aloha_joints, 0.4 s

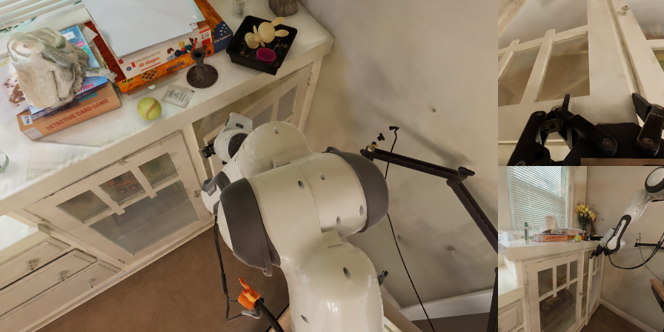R joints -32 37 2 -123 -12 197 1, 611 -308 230, 54 -22 -81, 34 94 -3, 88. Camera 176 13 1138, 31 -32 -90, -72 -69 0
[-0.559, 0.641, 0.037, -2.155, -0.208, 3.430, 0.022, 1.00]

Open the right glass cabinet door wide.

[-0.484, 0.492, -0.124, -2.414, -0.232, 3.502, -0.109, 1.00]
